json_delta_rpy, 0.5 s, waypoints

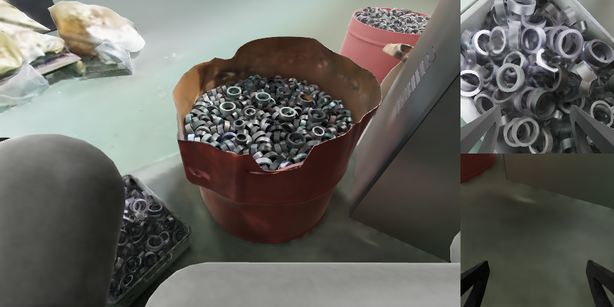R 194 -473 83, 92 -13 -37, -12 -99 5, 89. L 392 438 234, 49 7 -87, 11 -99 -1, 64. Base. Camera 64 59 851, 69 0 -72, 0 -100 0

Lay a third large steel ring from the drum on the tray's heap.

{"done": true}
